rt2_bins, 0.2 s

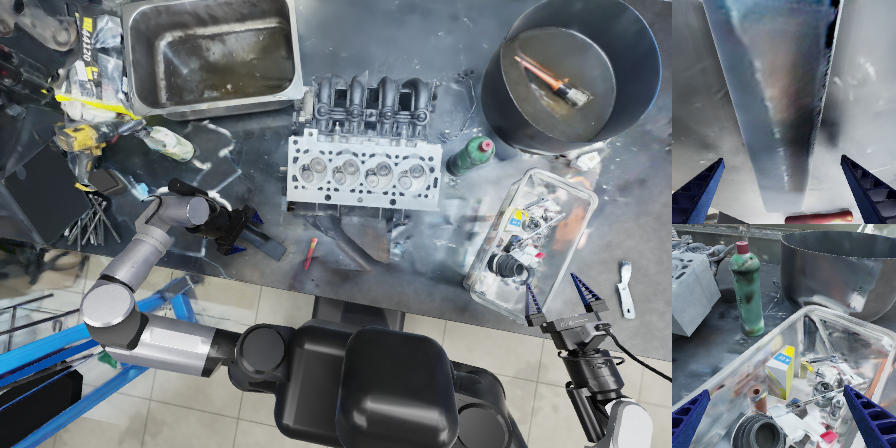R 243 -417 206, 89 37 -28, 39 -92 2, 103. L 229 380 18, -14 -31 -94, 91 -40 0, 96. Camera 281 62 1006, 2 6 -100, 16 -99 -6

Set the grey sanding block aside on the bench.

0 128 128 128 128 128 128 0 128 128 128 128 127 128 120
